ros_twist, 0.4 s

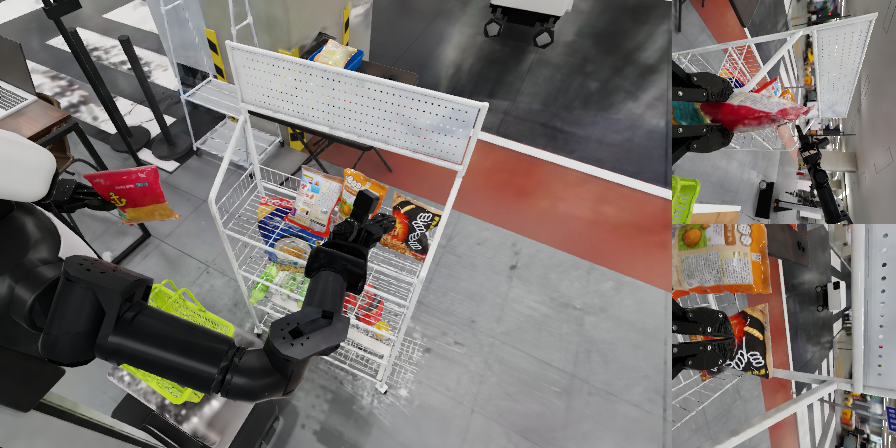R 627 -492 221, 86 -25 -44, -26 -96 3, 0. L 303 191 272, 53 -83 -18, -84 -53 -3, 16. Camera -28 -662 1043, 54 29 -79, 47 -88 0

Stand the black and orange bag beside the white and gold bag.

right_twist: {linear: {x: 0.008, y: -0.016, z: -0.008}, angular: {x: 0.07, y: -0.02, z: -0.08}}
right_gripper: {position: 0.000}
left_twist: {linear: {x: 0.000, y: 0.000, z: 0.000}, angular: {x: 0.00, y: 0.00, z: 0.00}}
left_gripper: {position: 0.000}
